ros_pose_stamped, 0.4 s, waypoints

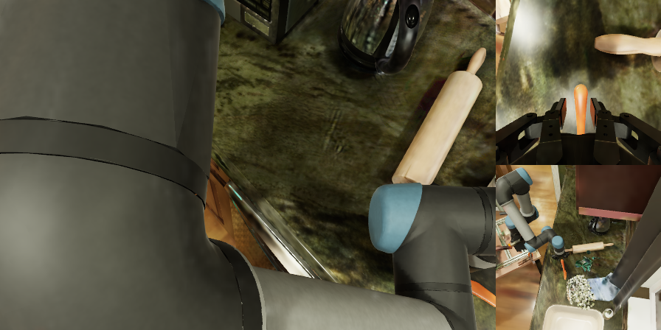R 354 -282 59, 0 1 -100, 99 14 0, 31. Camera 82 -119 798, 28 21 -94, 60 -80 0
pose: {position: {x: 0.3541, y: -0.2821, z: 0.0587}, orientation: {x: -0.658, y: -0.753, z: -0.003, w: 0.004}}
gripper: {position: 0.0308}

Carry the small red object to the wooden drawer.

pose: {position: {x: 0.3580, y: -0.2824, z: 0.0228}, orientation: {x: -0.658, y: -0.753, z: -0.002, w: -0.002}}
gripper: {position: 0.0387}
